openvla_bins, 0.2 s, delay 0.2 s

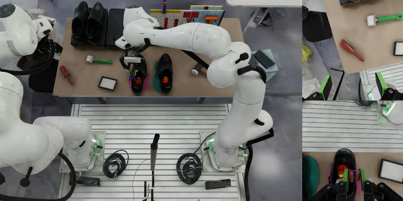R -103 -149 1178, -7 79 61, -100 -1 -10, 20. L -497 -240 1091, 3 22 97, 99 16 -7, 81. Camera 1175, 0 -39 -92

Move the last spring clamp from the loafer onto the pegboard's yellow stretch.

130 120 109 128 128 128 0 128 128 128 128 128 128 255
